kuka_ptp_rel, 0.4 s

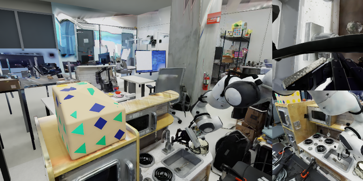R joints -15 68 -10 -80 101 135 -30, 730 -188 89, 66 42 -62, 65 8 75, 0. Camera 124 598 737, 78 -57 -27, -59 -81 0

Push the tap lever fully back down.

PTP_REL {A1 1.07, A2 3.80, A3 -0.65, A4 7.01, A5 -2.88, A6 0.95, A7 6.32}
GRIP(0.0)
